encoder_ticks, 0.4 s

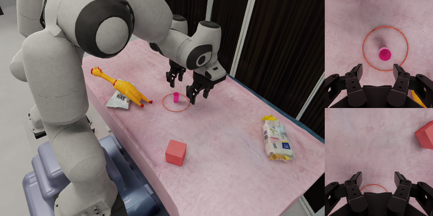R joints 1 6 8 -130 -1 136 53, 523 -167 181, 0 0 -100, -100 -3 0, 62. L joints -35 22 15 -119 -10 140 14, 555 45 118, 1 -2 -100, -95 -31 -1, 58. Camera -1 -704 843, 38 60 -70, 84 -54 0
2064,2114,2135,571,2039,3590,2651,62,1650,2293,2219,694,1940,3646,2203,58

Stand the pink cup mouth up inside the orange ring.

2064,2114,2135,571,2039,3590,2651,62,1683,2208,2253,624,1975,3622,2255,58
